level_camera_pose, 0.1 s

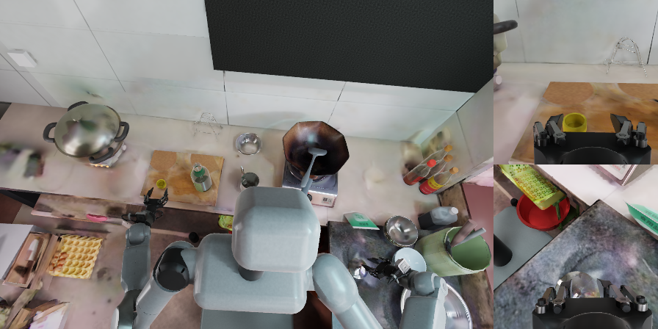R 544 1273 172, -29 89 36, 76 -1 64, 41. L -444 1278 532, 6 37 93, 100 -1 -6, 74. Camera 1368, 0 88 47, 100 0 0
R636818293471589536576499564041 L389820383506537593600499494074

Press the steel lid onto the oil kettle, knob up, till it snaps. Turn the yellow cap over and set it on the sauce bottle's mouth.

R636819291471589535576499565040 L388821383506537593600499494074
